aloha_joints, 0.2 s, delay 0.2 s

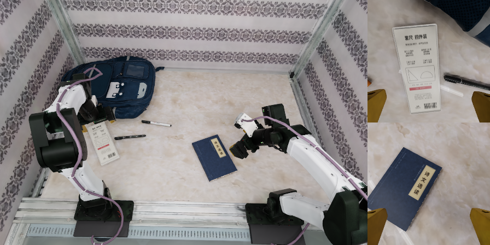R joints 13 62 41 -38 -22 -33, 241 -184 131, 37 47 -80, 79 -61 1, 93. L joints 13 96 70 -58 3 -10, 309 373 99, 11 0 -99, 40 -91 5, 93. Camera -190 41 870, 56 -1 -83, 1 -100 3
[0.234, 1.667, 1.217, -1.006, 0.050, -0.170, 1.00, 0.235, 1.075, 0.707, -0.669, -0.392, -0.583, 1.00]

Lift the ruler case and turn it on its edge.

[0.258, 1.728, 1.302, -1.153, 0.022, -0.198, 1.00, 0.245, 1.080, 0.742, -0.725, -0.421, -0.606, 1.00]
